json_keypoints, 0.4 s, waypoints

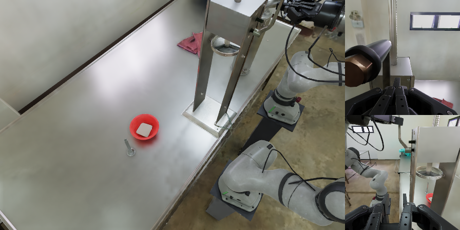R 168 -254 624, 7 96 -28, 100 -7 0, 30. L 188 -39 780, 98 -5 -18, -5 -100 0, 0. Camera 86 706 1198, 31 -42 -85, -81 -58 -1
{"right": {"points": [160.0, -368.6, 658.2, 143.5, -252.0, 624.2, 193.3, -255.6, 624.2]}, "left": {"points": [70.3, -32.3, 802.0, 187.6, -48.6, 780.4, 188.7, -28.6, 780.4]}}

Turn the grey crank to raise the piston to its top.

{"right": {"points": [160.1, -368.6, 658.2, 143.4, -252.0, 624.3, 193.4, -255.6, 624.3]}, "left": {"points": [73.5, 29.5, 796.1, 191.1, 14.4, 775.1, 192.0, 34.4, 775.1]}}
